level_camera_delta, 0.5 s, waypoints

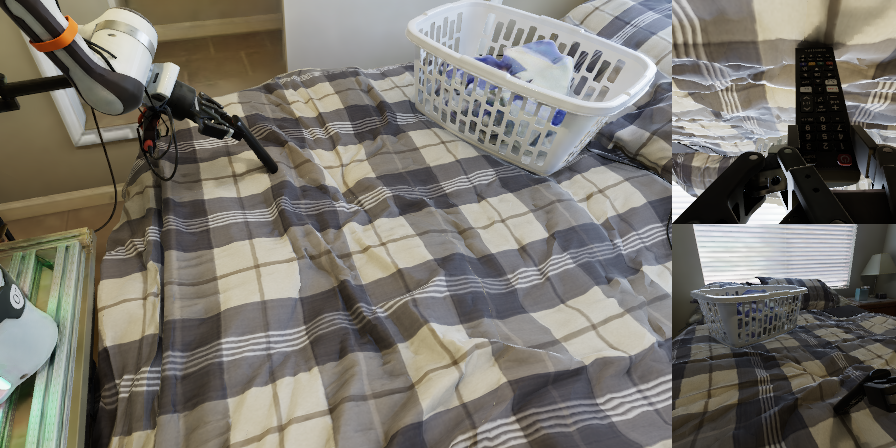R -208 559 848, 75 62 21, -28 1 96, 42. Camera 779, 2 71 71, 100 -2 0

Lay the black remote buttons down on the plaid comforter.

R437572481500500501460
